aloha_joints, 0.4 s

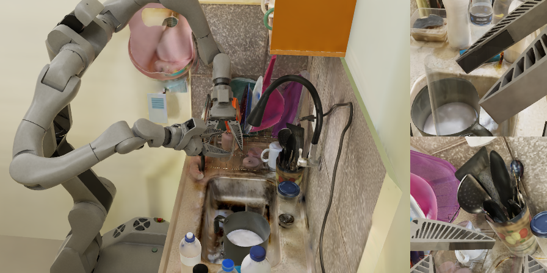R joints -77 -53 20 -141 94 -41 -18, 489 -127 413, 72 54 -44, 37 -83 -43, 79. L joints -77 -15 -175 -107 -137 -51 -36, 490 -96 368, 9 -76 -64, -99 -12 0, 119. Camera 553 -1302 1246, -9 82 -56, 99 11 0
[-1.339, -0.263, -3.059, -1.869, -2.390, -0.891, -0.636, 0.99, -1.340, -0.919, 0.350, -2.457, 1.644, -0.715, -0.317, 0.66]

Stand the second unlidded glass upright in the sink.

[-1.479, -0.191, -3.000, -1.970, -2.348, -0.907, -0.730, 1.00, -1.367, -0.916, 0.358, -2.422, 1.575, -0.712, -0.255, 0.32]
